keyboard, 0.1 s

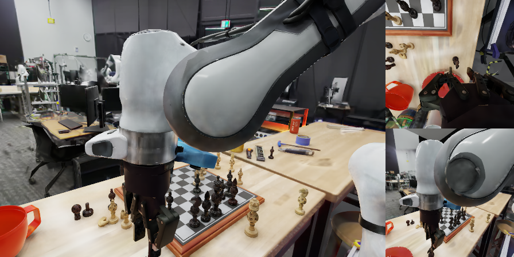R -67 290 307, -2 100 -1, 67 1 -74, 46. Camera 418, 1 25 97, 100 -5 0

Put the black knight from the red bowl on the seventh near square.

-
